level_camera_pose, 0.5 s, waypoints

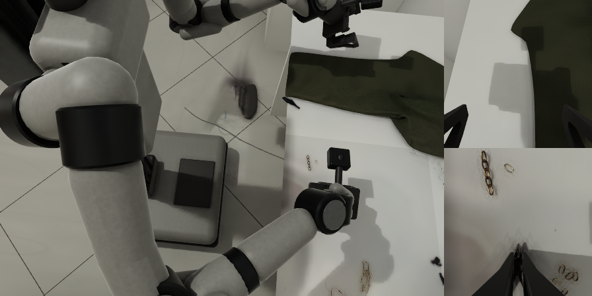R 234 721 161, 5 93 35, 99 0 -13, 8. L 340 630 573, 78 63 6, -11 23 -97, 89. Base. Camera 739, 0 93 36, 100 0 0
R558680290505593535599500487008 L585658393578563506489523403089 B500500500

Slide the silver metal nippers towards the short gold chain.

R559681291505593535599500487000
